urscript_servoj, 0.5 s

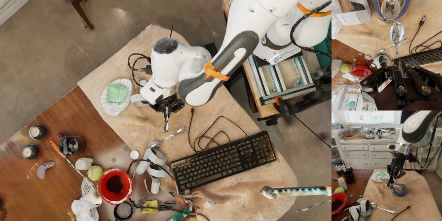R joints -13 7 28 -134 40 148 -91, 524 202 179, 11 46 -88, -95 30 3, 10. Camera 555 292 1152, -3 -11 -99, -97 26 0
servoj([-0.2197, 0.1243, 0.4893, -2.3431, 0.7010, 2.5868, -1.5830])
rq_move(225)

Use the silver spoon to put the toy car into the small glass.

servoj([0.0331, 0.3030, 0.3114, -2.1339, 0.1418, 2.5642, -0.6880])
rq_move(255)
